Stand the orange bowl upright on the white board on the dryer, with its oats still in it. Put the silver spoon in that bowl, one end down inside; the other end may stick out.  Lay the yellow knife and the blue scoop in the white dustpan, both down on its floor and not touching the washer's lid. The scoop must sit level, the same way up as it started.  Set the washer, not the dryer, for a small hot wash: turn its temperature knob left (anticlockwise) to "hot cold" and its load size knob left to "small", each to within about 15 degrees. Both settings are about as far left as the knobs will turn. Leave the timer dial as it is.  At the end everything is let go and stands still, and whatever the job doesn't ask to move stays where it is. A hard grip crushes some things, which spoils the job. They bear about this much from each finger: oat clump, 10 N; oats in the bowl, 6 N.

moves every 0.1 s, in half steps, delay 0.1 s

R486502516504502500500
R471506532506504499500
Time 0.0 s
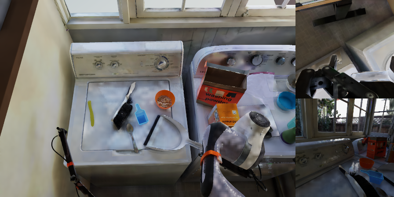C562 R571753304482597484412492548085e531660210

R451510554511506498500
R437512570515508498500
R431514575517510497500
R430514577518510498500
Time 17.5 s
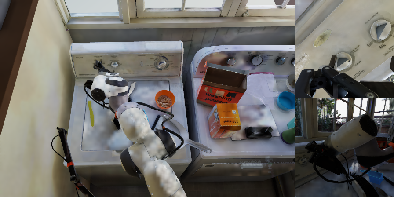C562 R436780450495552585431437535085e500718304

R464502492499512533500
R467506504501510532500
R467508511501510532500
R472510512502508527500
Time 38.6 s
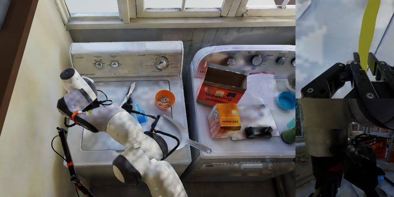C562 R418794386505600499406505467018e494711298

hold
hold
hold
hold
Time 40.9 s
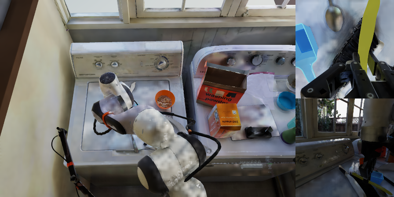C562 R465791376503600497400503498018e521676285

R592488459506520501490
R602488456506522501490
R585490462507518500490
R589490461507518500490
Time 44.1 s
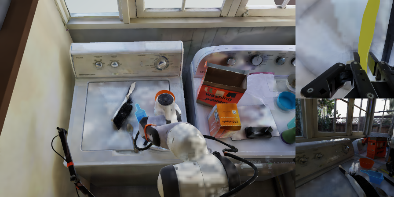C562 R518805360499600498407500536018e535665271

R512504493
R511504491
R508500490
R506496494502500499514
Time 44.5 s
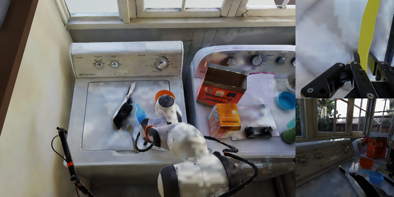C562 R519807359499600499407500536018e535665271

R504494495502500499511
R503492498502500499511
R502494499
hold
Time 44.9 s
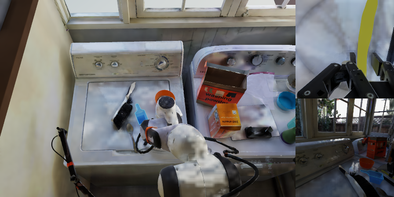C562 R519806359500600500407500536029e535664270

hold
hold
hold
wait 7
R498482501
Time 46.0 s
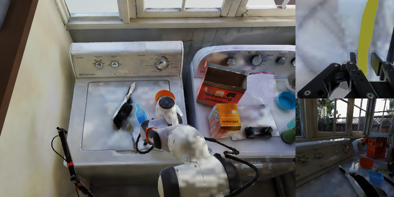C562 R520805358500600501407500536029e535664269

R498460501
R490438506500488500500
R483420511498476501500
R464416518498464501513
R450422526497454502513
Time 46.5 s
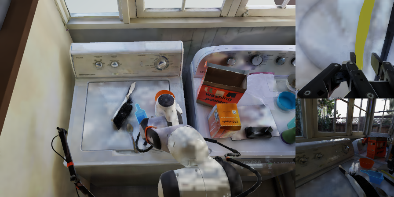C562 R518796361501600502404500527036e535662266

R436438533497450502522
R425454539497448502513
R420468542497446502523
R417480549494446501514
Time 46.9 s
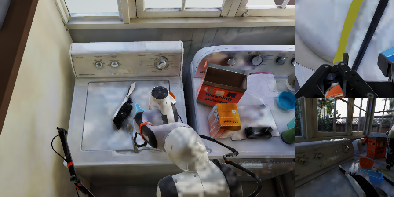C562 R510789366500600504400500506054e533662265

R423492550494448501522
R432500549494452501516
R442504543496458500511
R461504531494470499505
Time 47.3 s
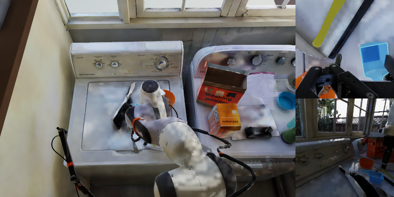C562 R499788372499600504402500482077e532664270

R465502527494476499506
R469500522494478499507
R468500520496478500506
R470500516494480501500
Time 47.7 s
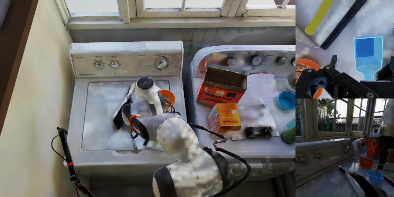C562 R496788375499600504404500474083e531666273

R472500515494482501500
R475500516496482500500
R475500516496482500500
R475500513496484500500
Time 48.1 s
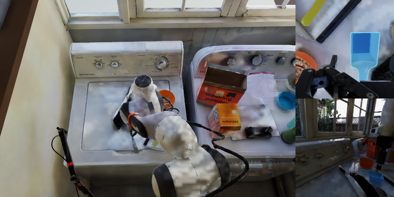C562 R494788377499600504405500468083e531667275

R479500508494488499500
R484500505494490499500
R488500503494492499500
R489500502496492500500
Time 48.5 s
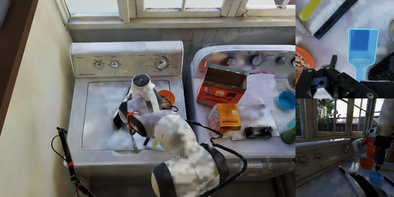C562 R492788378499600504406500466083e530668276

R489498502496494500500
R489498502496494500500
R491498501496496500500
R492500503
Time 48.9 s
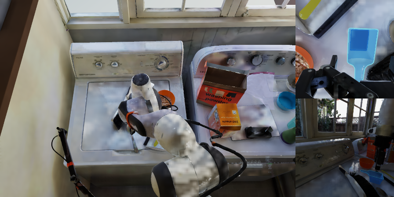C562 R491788378500600502407500464083e530668277

R496502500
hold
hold
hold
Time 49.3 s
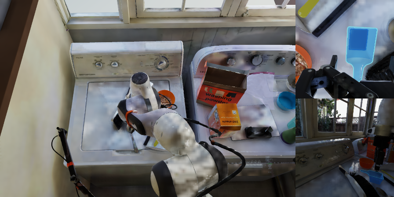C562 R491788378500600501407500463083e530669278

hold
hold
hold
hold
hold
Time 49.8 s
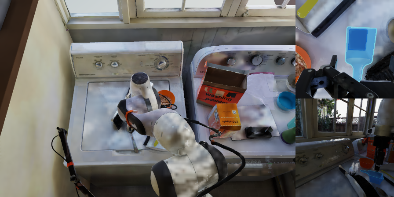C562 R491788378499600501407500463083e530669278

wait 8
R501514497
R501532494500502500500
R501554494
R500574500503504501500
R499580506
